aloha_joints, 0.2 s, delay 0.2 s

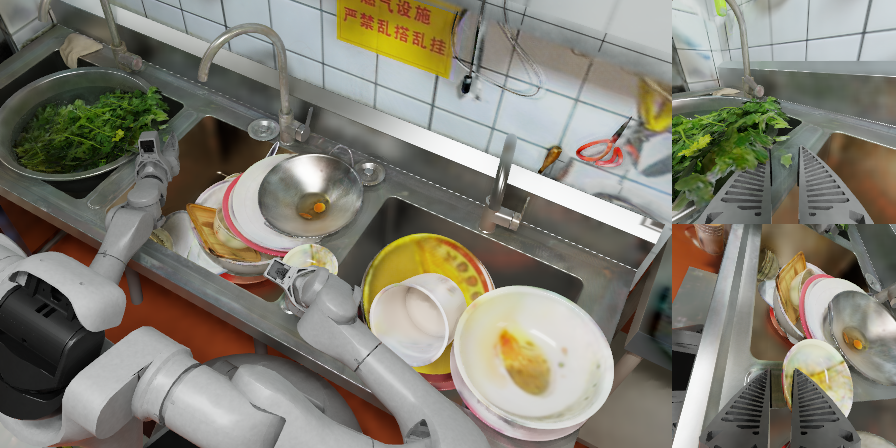R joints -37 -66 -53 -153 14 -62 34, 405 -33 268, 35 46 -81, 92 -2 39, 30. L joints 72 0 -15 -102 -8 25 24, 628 518 253, 76 57 -30, 60 -80 0, 37. Camera -174 -462 1418, 53 30 -79, 50 -86 1
[1.262, 0.001, -0.265, -1.776, -0.138, 0.442, 0.426, 0.31, -0.647, -1.160, -0.917, -2.663, 0.246, -1.085, 0.585, 0.25]

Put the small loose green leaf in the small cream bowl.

[1.249, 0.006, -0.267, -1.744, -0.137, 0.424, 0.421, 0.31, -0.647, -1.160, -0.917, -2.663, 0.246, -1.085, 0.585, 0.25]
